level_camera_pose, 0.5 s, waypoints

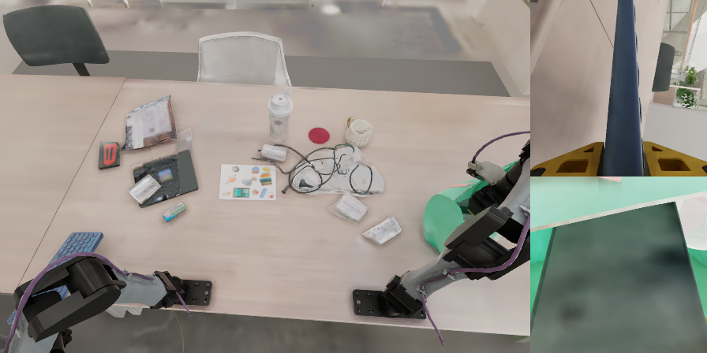R 598 685 332, 15 99 -3, 91 -13 39, 82. L -559 785 82, -61 33 72, -22 -94 25, 16. Camera 912, 0 85 53, 100 0 0
R650671333515599497591487539082 L360696270439533572478406525016

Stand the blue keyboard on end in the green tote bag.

R648672332513599494591490539058 L359694271437528572481404520000
